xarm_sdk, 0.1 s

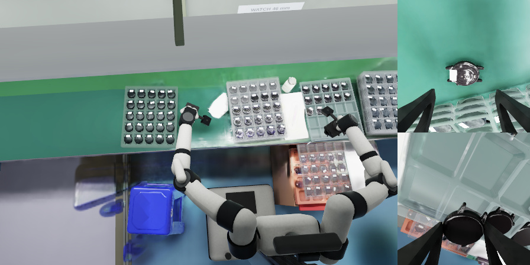R 425 -413 57, 0 1 -100, 48 -88 -1, 45. L 547 312 61, 6 13 -99, -90 43 0, 68. Camera 147 284 1391, 23 -2 -97, -8 -100 0
right.set_servo_cartesian([424.9, -412.6, 57.1, -179.5, 0.0, 28.5])
right.set_gripper_position(422)
left.set_servo_cartesian([546.9, 312.5, 61.3, 179.8, 8.2, -115.4])
left.set_gripper_position(640)

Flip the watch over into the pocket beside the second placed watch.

right.set_servo_cartesian([425.1, -412.9, 50.4, -179.6, -0.1, 28.6])
right.set_gripper_position(319)
left.set_servo_cartesian([547.4, 313.3, 51.3, 179.9, 8.1, -115.4])
left.set_gripper_position(642)
